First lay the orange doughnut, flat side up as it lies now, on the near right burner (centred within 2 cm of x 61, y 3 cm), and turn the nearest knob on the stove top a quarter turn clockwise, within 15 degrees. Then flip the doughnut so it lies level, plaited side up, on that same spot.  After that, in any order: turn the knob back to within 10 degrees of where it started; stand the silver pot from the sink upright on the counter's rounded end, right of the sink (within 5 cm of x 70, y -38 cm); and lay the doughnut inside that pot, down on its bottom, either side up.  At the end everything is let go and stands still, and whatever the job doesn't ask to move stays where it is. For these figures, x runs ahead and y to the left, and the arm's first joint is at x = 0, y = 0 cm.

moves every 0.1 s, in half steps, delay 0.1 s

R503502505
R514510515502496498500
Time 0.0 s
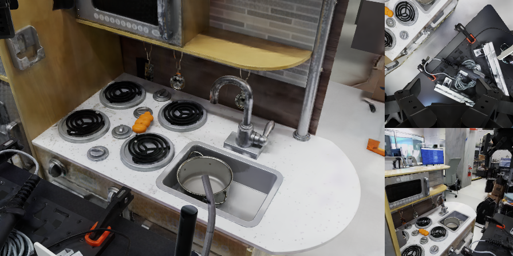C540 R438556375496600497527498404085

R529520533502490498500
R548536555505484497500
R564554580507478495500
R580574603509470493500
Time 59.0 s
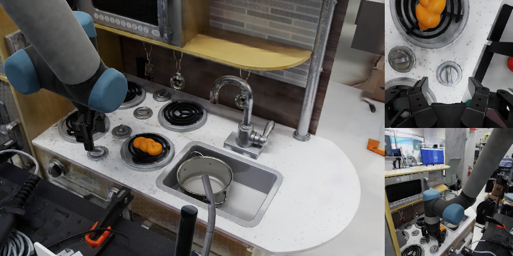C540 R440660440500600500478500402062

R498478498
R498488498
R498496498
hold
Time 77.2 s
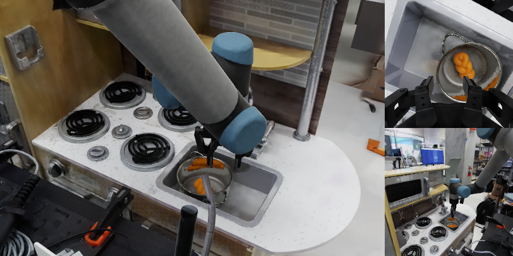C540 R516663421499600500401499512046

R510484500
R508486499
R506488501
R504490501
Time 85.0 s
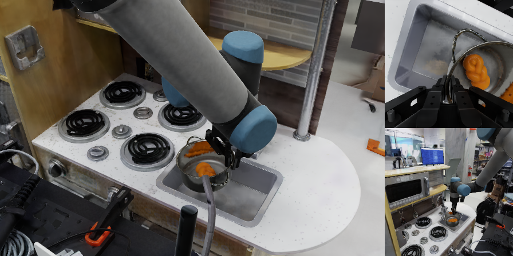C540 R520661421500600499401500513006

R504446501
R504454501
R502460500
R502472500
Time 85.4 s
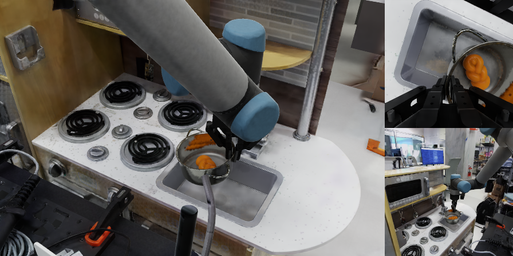C540 R520655421500600499401500513006

R502480500
R504488501
R504492501
R504494501
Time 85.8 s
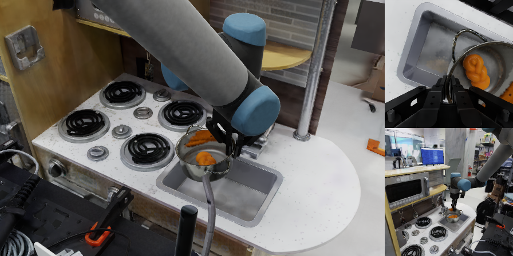C540 R520653421500600499401500513006

R502496500
hold
hold
hold
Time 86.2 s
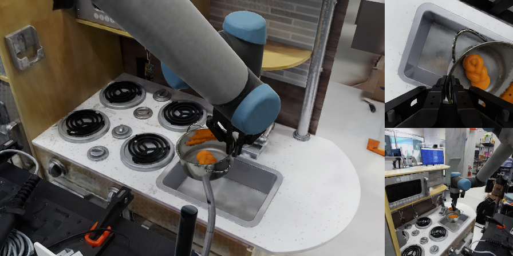C540 R520653421500600500401500513006

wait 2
R511502494
R520502487
R532502481
R538502478
R541504474
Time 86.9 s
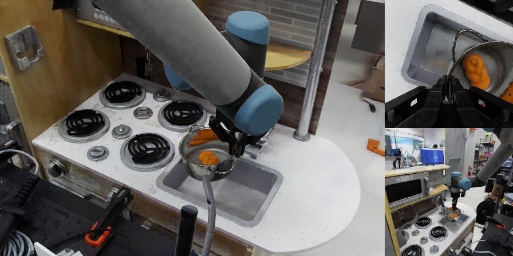C540 R523652419500600500401500513006

R541506474
R541508472
R541508474
R541508472
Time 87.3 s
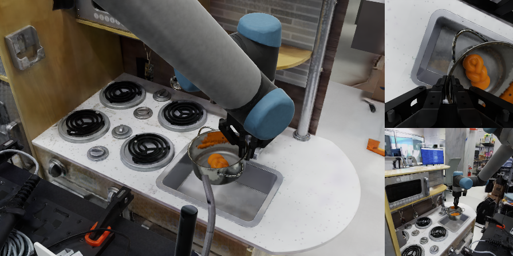C540 R528652416501600500401501513006

R541508472
R541508472
R541510472
R541510472
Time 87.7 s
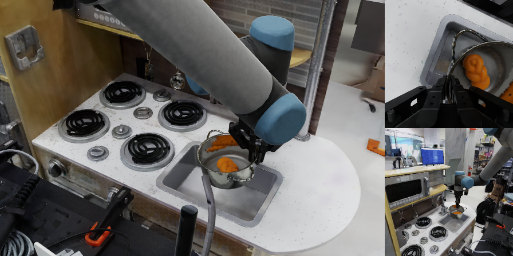C540 R533652413501600500401501513006

R541510472
R543510473
R541508472
R541508472
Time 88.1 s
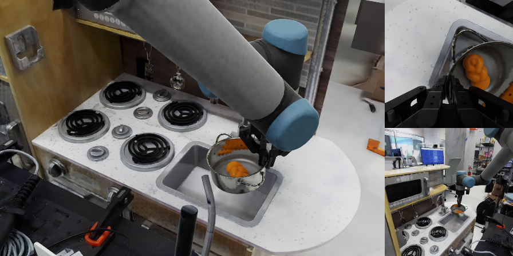C540 R538652410501600500401501513006

R541508474
R543508475
R543510475
R543510475
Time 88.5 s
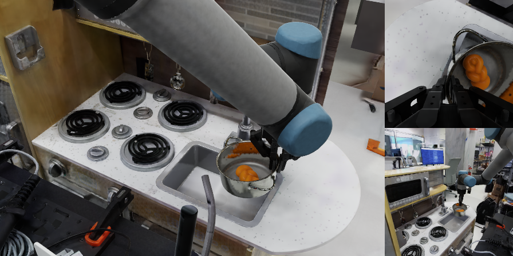C540 R543652407501600500401501513006

R543510475
R542510477
R544510477
R544510479
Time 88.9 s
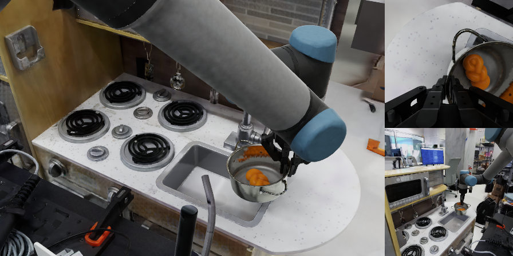C540 R548652404501600500401501513006

R544508481
R545508483
R547508486
R549510488
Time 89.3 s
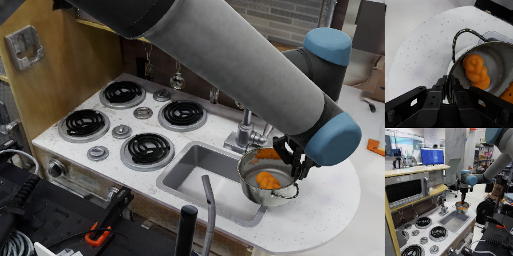C540 R554652402501600500401501513006

R548510490
R548510492
R547510496
R547510498
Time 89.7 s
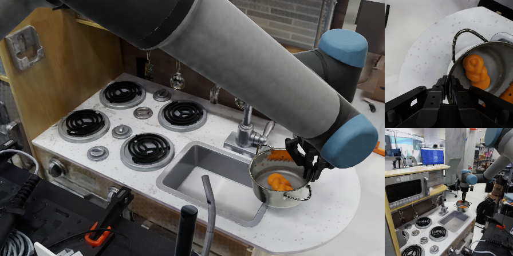C540 R560652401501600500401501513006

R549510498
R547510500
R549510500
R548510502
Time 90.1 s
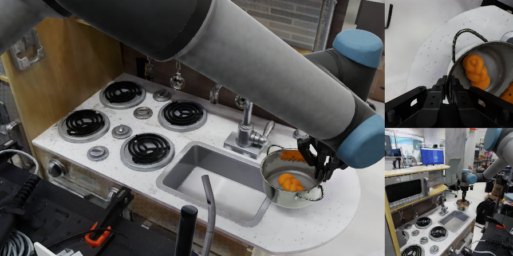C540 R565652402501600500401501513006

R548510502
R548510504
R548510504
R548510504
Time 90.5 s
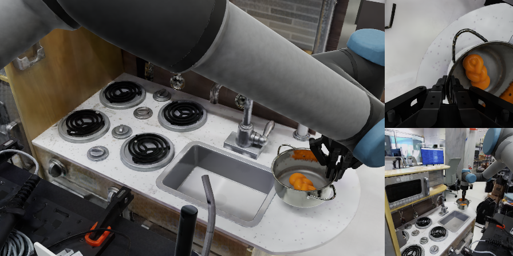C540 R571652402501600500401501513006

R548510504
R546510504
R536510504
R532512503
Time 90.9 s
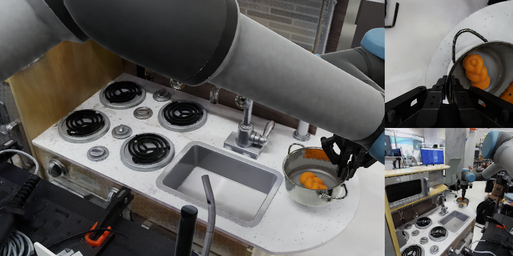C540 R577652403501600500401501513006

R530512503
R528514503
R526518502
R522522502
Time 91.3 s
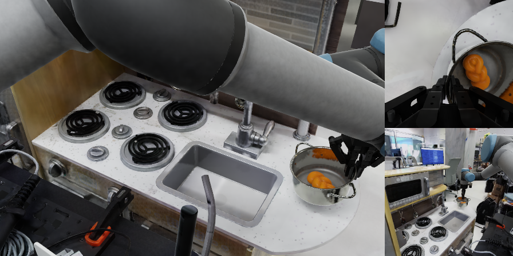C540 R581652403501600500401501513006

R520524501
R516526501
R512526500
R508528499
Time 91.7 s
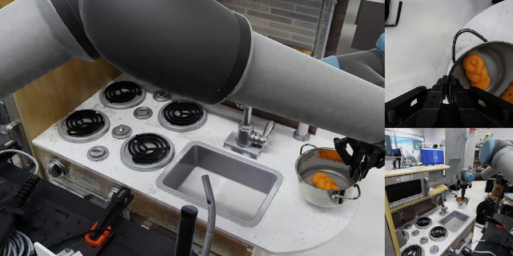C540 R583654404501600500401501513006

R504526499
R502526498
R500526498
R500524498
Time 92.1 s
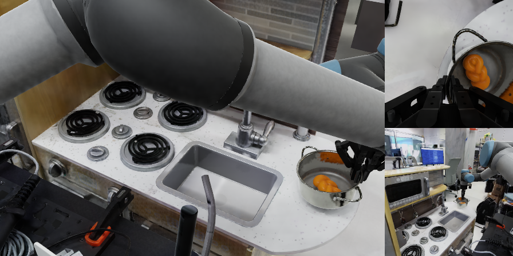C540 R584656404500600500401500513006

R500524498
R500522500
R500520500
R500520500
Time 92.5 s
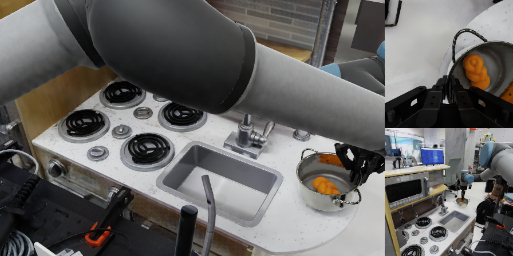C540 R584657404500600500401500513006

R500520500
R500520500
R500518500
R500518500
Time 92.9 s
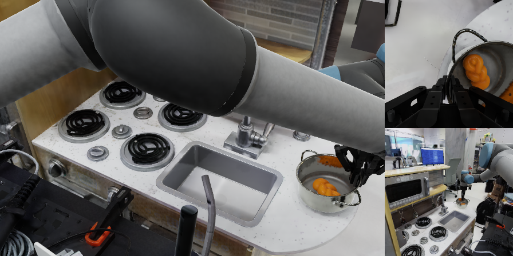C540 R584658404500600500401500513006

R498518500
R498518500
R498520500
R498520500
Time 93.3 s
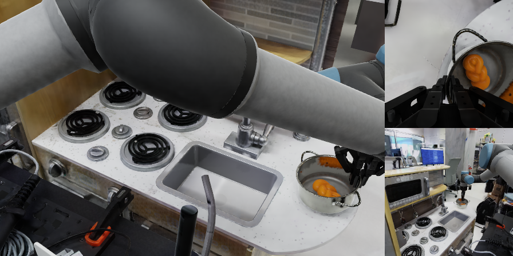C540 R584659404500600500401500513006

R498520500
R498518500
R496518497
R496516497
R496516497
R496516497
R496516499
R496514499
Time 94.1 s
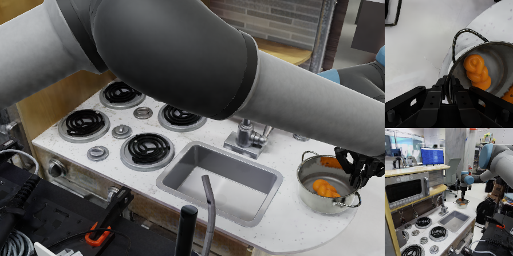C540 R585660404501600500401501513006

R496514499
R496512499
R496512499
R494512499
R494512499
R494512499
R494512499
R496512499
R494512499
R496510499
R496510499
R496510499
R496510499
R496508499
R496508499
R496508499
R496508499
R496508499
R496508499
R496508499
R496508499500500502533
R496506499500500502533
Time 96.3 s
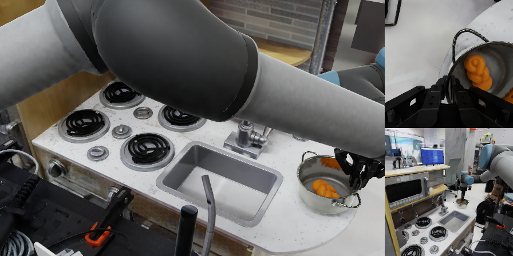C540 R585660404501600500401501513007

R496506499500500502533
R496504499500500502533
R496504499500500500527
R498500500500500500513
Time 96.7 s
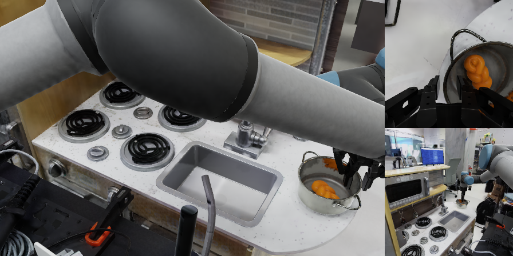C540 R584661403500600500401500513040

R498488500
R498476500
R500462500
R500450500
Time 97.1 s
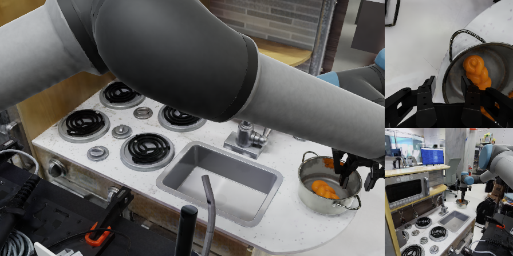C540 R584660403500600500401500513040

R502444500
R502440500
R500440498
R497440493
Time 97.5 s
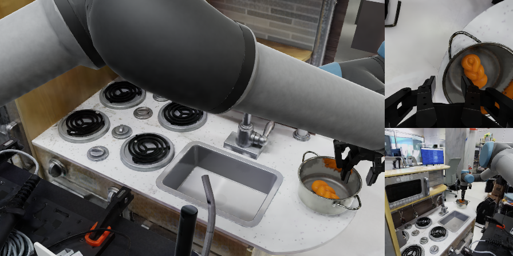C540 R584655403500600500401500513040

R495440491
R492440486
R491442482
R491442480
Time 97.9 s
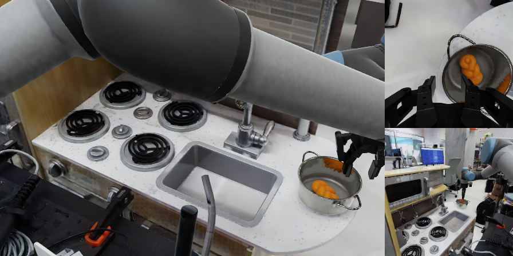C540 R583650402500600500401500513040

R490444478
R490444478
R490444478
R491454482
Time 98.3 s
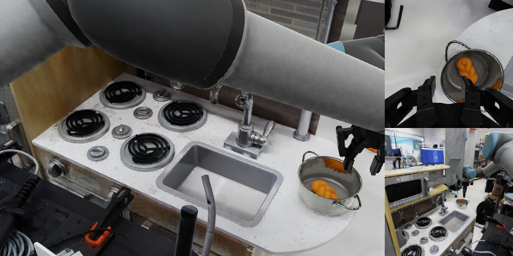C540 R582645400500600500401500513040

R494466489
R497474493
R499482496
R500484498
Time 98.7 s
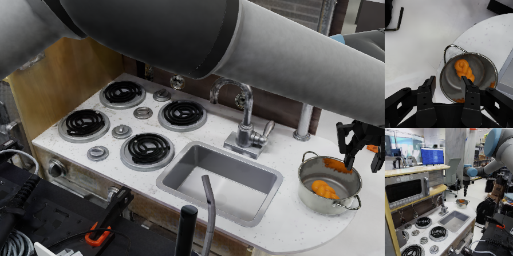C540 R581642398500600500401500513040

R502486498
R502488500
R502490500
R502494500
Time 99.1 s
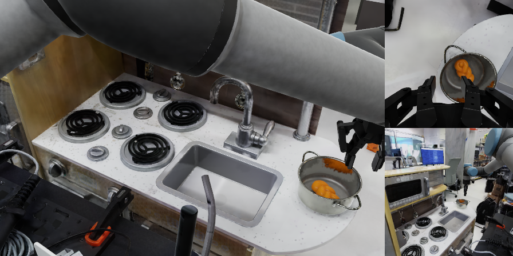C540 R581640398500600500401500513040

hold
hold
hold
hold
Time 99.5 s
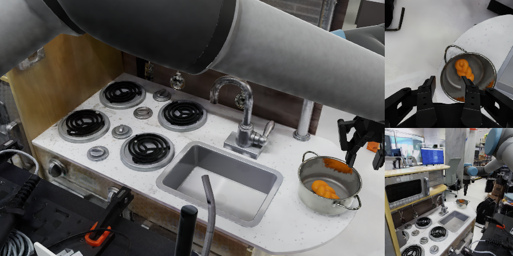C540 R581640398500600500401500513040

hold
hold
hold
hold
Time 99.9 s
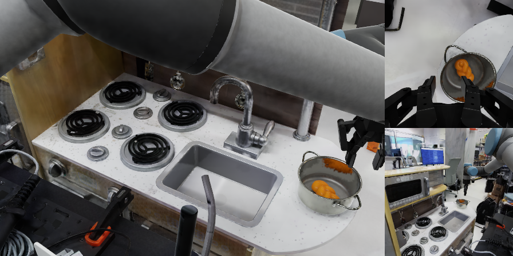C540 R581640398500600500401500513040

hold
hold
hold
hold
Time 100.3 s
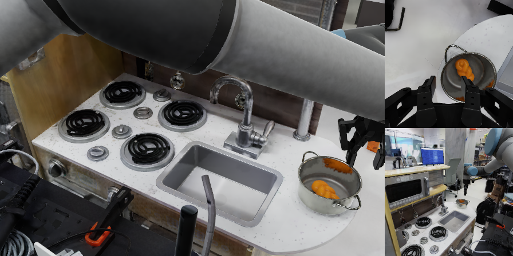C540 R581640398500600500401500513040

R498504500
R498504500
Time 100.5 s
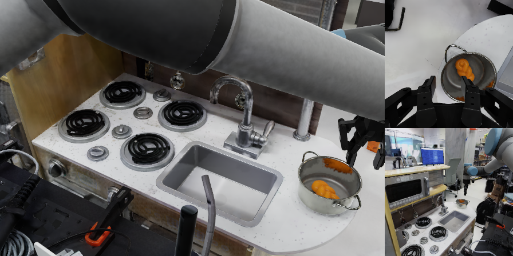C540 R581640398500600500401500513040

done
